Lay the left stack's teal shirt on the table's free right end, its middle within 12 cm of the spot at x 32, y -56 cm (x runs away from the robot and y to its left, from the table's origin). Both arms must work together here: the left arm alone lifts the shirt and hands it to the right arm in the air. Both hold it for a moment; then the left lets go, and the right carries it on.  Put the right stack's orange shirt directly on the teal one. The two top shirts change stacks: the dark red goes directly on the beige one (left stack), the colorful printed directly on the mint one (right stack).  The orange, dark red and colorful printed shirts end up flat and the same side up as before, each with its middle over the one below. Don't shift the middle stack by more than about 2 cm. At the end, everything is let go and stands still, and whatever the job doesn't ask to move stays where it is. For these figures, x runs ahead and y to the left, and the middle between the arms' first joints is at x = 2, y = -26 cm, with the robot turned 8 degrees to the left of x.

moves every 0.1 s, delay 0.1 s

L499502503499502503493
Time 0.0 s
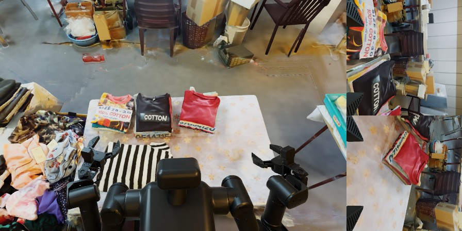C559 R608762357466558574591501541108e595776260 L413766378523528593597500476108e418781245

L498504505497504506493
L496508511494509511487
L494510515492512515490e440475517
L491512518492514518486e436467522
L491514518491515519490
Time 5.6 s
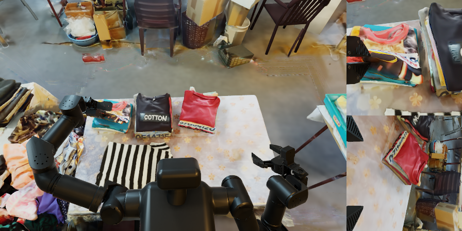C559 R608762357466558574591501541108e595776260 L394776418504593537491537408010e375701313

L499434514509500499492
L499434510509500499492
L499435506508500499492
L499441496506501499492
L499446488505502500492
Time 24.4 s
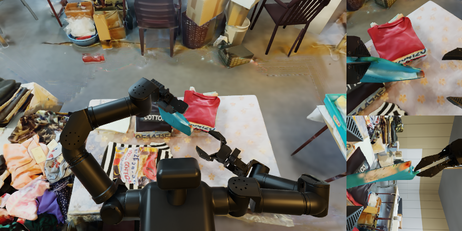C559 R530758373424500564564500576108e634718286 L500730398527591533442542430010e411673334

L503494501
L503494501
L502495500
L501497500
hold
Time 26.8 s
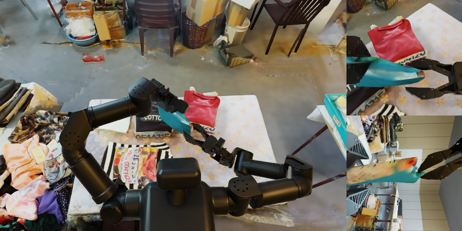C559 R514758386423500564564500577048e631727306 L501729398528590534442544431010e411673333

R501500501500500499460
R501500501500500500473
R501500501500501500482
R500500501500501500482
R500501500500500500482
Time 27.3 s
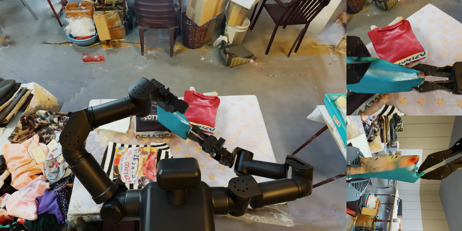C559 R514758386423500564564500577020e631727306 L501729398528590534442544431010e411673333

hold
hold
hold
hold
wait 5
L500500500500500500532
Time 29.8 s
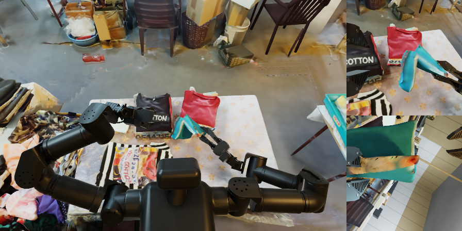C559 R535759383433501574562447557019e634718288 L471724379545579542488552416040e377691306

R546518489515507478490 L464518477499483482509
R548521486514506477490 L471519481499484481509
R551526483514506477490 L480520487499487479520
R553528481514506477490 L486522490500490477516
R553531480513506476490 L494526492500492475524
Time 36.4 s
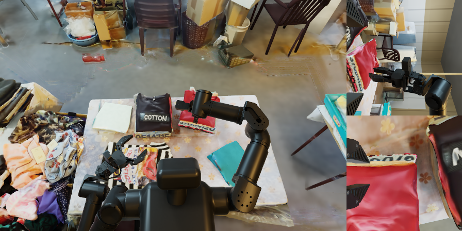C559 R535791420506596525525474593039e585705357 L459760370571500571571500429108e402769241

R500514499
R499524498
R499528498e495507503
R499525498e494503502
R502518499
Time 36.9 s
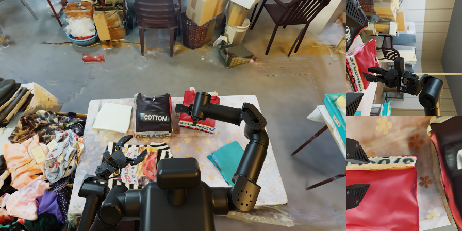C559 R534800420506597525525474593039e585709358 L459760370571500571571500429108e402769241

R500512501
R499511499
R500506499499500500461
R500502500500501500461e497497501
R500502498499500500471
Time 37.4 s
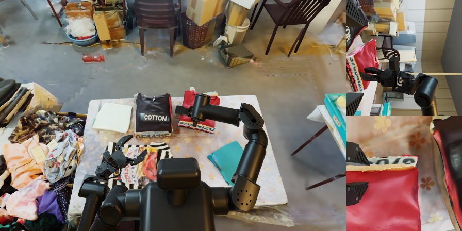C559 R534804420506596526525473593030e584710358 L459760370571500571571500429108e402769241

R501502499499500499490
R501502499500500499492
R501502499500500500492
R501502499499500500492
R501501499
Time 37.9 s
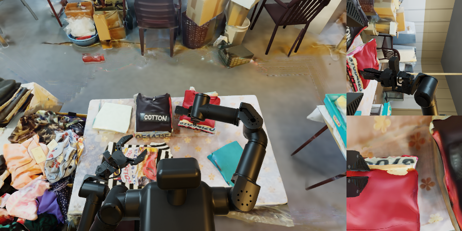C559 R534805420507597525525474593009e583709358 L459760370571500571571500429108e402769241

hold
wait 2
R501497499
R501492498
R501482498502500500492
R500472499503500500492
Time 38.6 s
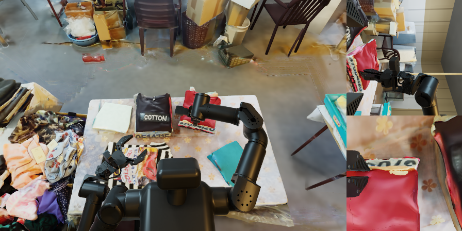C559 R535804419508597524525475593009e584707358 L459760370571500571571500429108e402769241

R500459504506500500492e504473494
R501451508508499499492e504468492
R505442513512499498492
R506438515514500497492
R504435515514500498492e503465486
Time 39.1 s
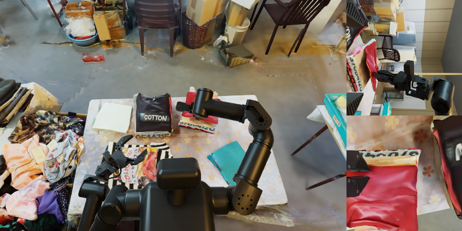C559 R538783420511593536524463590009e586696355 L459760370571500571571500429108e402769241

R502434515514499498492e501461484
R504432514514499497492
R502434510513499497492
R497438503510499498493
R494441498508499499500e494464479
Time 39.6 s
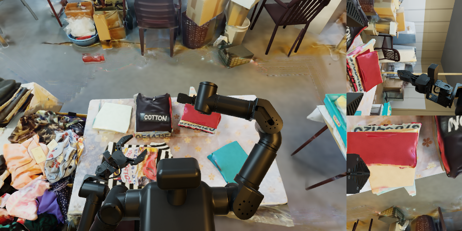C559 R541754425516583554522444580000e587682348 L459760370571500571571500429108e402769241

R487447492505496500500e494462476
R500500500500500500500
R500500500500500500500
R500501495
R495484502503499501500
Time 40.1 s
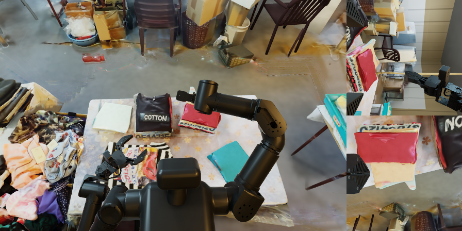C559 R540744423516582555521443579000e586674344 L459760370571500571571500429108e402769241

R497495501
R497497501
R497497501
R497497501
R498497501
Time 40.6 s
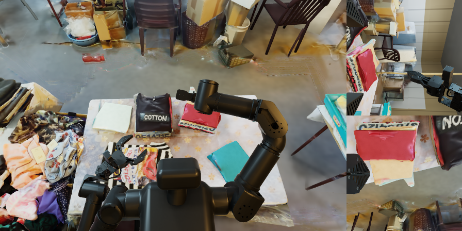C559 R539742423516581556521442579000e586673343 L459760370571500571571500429108e402769241

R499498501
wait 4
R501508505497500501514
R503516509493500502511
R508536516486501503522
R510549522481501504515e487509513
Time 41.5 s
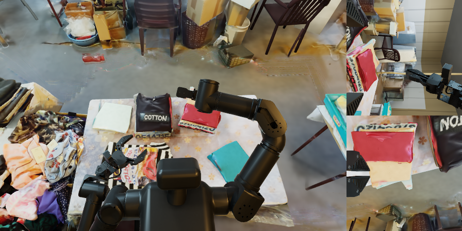C559 R539746426512585551522448583011e585674344 L459760370571500571571500429108e402769241

R515559526478502505521e481517520
R517559529477502505515
R517559528478502505516
R515558526479502504510
R512545519484502503506
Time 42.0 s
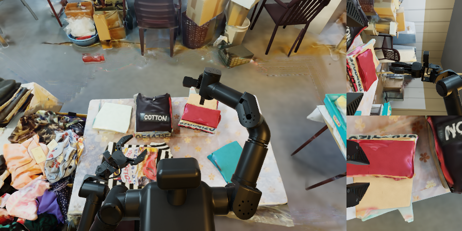C559 R543772439502599514525486596036e575685354 L459760370571500571571500429108e402769241

R509533514490502501500
R504517507495501501500
R501508502
R501502499
hold
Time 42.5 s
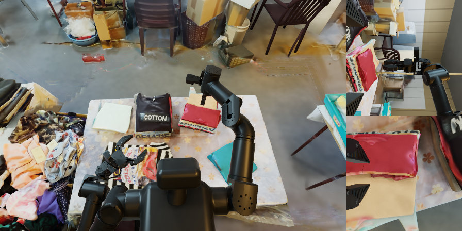C559 R545782444499600501527499596040e565699361 L459760370571500571571500429108e402769241

hold
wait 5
R501507499
R501515498500500499500
R502524496
R501529495498500499500
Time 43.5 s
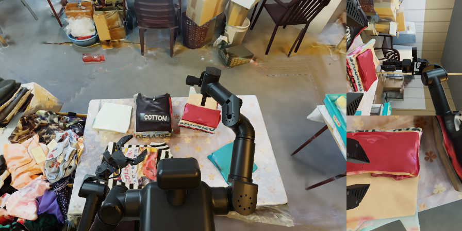C559 R546786443500600502527498596040e565700361 L459760370571500571571500429108e402769241

R501526495
R499522498
R498515499
R498511499e503510501
R497505499500500501460e504506501
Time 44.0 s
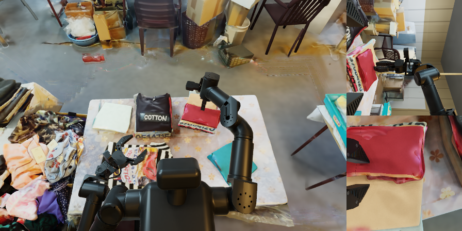C559 R548796442502600500527499596040e565705362 L459760370571500571571500429108e402769241

R497503498499500502460
R498501499500500501470
R498501500500500500490
R498501499500500500493
R498500500500500500493
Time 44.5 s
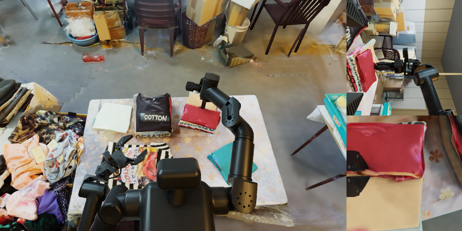C559 R547797442501600500528499596008e566706362 L459760370571500571571500429108e402769241

R498500499500500500493
R499500500
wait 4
R500496499
R500492498
R500482496503500499493
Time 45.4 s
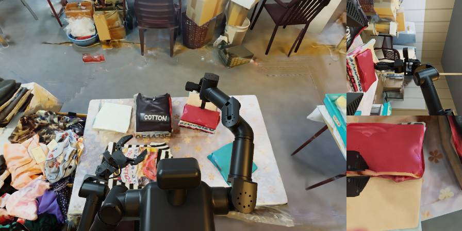C559 R547796442501600500528499596008e567705362 L459760370571500571571500429108e402769241

R501474494504500499493
R500466490508500498493
R500462488511500497493
R496456481514499497493
R495452480517499496493
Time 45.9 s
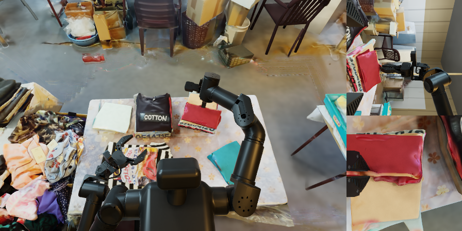C559 R547783437505599513528486595008e576693357 L459760370571500571571500429108e402769241

R494449479518499495493
R494447481519498495493e525484482
R495445484519498495493e520486484
R495445485518499496493
R494446487515499497493
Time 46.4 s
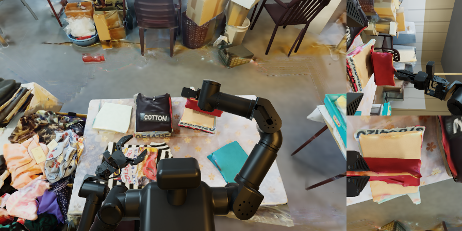C559 R545758428514588544524453585008e588681348 L459760370571500571571500429108e402769241

R494448487512499498493
R490453487508497498493e497471481
R485457486506495498493e495466477
R477466485505487498493
R468476483503480499493
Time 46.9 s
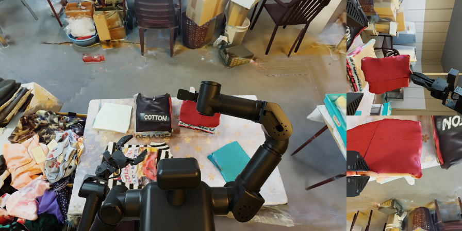C559 R539736420513580558517441579008e588671340 L459760370571500571571500429108e402769241

R461487480501476499493
R457491479501474500493e512489480
R454495478500473500493e512494484
R456495479500473499493
R456496479500473499493
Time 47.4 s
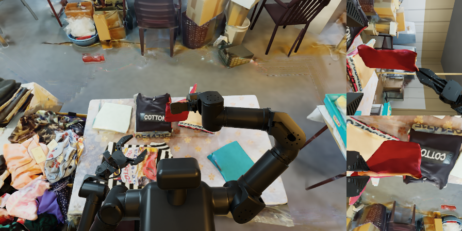C559 R518731410489580559484440579008e593666332 L459760370571500571571500429108e402769241

R458497479499475500493
R463497483499479500493
R468498487500481500493
R474498491500485500493
R478499492500488500493
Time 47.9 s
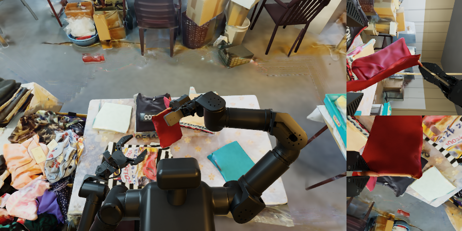C559 R495730399465581546450442564008e595668332 L459760370571500571571500429108e402769241

R484499495501491500493e499507508
R489499496500494500493e500507506
R495499499500497501493
R498498502
R500499502
